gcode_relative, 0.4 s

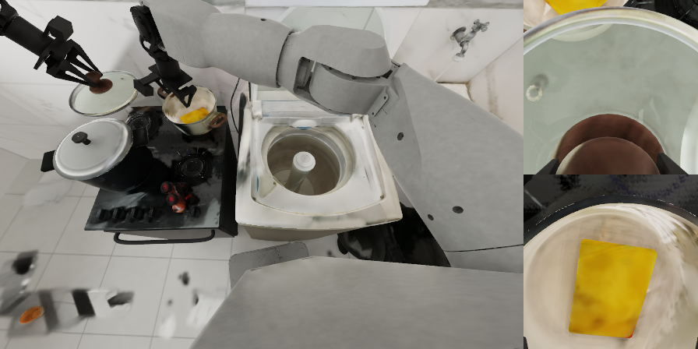R 688 234 147, 6 19 -98, 73 66 18, 79. L 715 440 223, -9 -49 -87, -98 18 0, 46. Base. Head -12 66. Camera 173 45 555, 41 -8 -91, -18 -98 1

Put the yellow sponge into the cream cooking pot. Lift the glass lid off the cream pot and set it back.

T1 G91 G1 X-40.4 Y1.8 Z5.3 A-2.3 B-1.7 C9.8 S80.7
T2 G91 G1 X0.0 Y0.0 Z0.0 A0.0 B0.0 C0.0 S35.7
